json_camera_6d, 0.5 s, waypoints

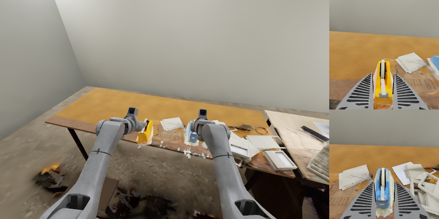R 215 100 875, 14 5 99, 98 11 -14, 53. L -155 92 881, 12 5 99, 99 11 -13, 54. Base. Camera 758, 1 -81 -59
{"right": {"position": [0.215, 0.100, 0.875], "rotation": [0.116, -0.993, 0.032, 0.984, 0.111, -0.141], "gripper": 0.053}, "left": {"position": [-0.155, 0.092, 0.881], "rotation": [0.115, -0.993, 0.036, 0.986, 0.109, -0.127], "gripper": 0.054}, "base": [0.000, 0.000, 0.000]}

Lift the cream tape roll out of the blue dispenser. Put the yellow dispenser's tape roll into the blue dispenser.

{"right": {"position": [0.217, 0.122, 0.954], "rotation": [0.119, -0.992, 0.033, 0.984, 0.113, -0.136], "gripper": 0.052}, "left": {"position": [-0.150, 0.113, 0.958], "rotation": [0.104, -0.994, 0.032, 0.986, 0.099, -0.133], "gripper": 0.054}, "base": [0.000, 0.000, 0.000]}
